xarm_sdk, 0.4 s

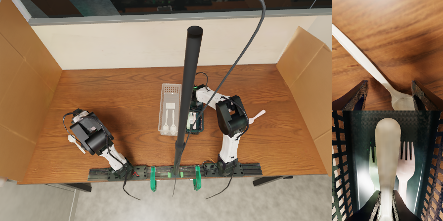R 349 -116 52, 15 -1 -99, -12 -99 -1, 14. L 202 429 22, 0 1 -100, 39 92 0, 52. Camera -199 46 985, 51 -1 -86, -3 -100 -1
right.set_servo_cartesian([348.6, -116.1, 52.0, -179.3, -8.8, -6.8])
right.set_gripper_position(133)
left.set_servo_cartesian([201.9, 428.5, 21.8, 179.7, -0.1, 156.9])
left.set_gripper_position(482)

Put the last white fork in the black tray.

right.set_servo_cartesian([343.0, -120.0, 29.6, -180.9, -6.7, -6.6])
right.set_gripper_position(0)
left.set_servo_cartesian([201.8, 425.1, 14.4, 180.3, -0.3, 156.4])
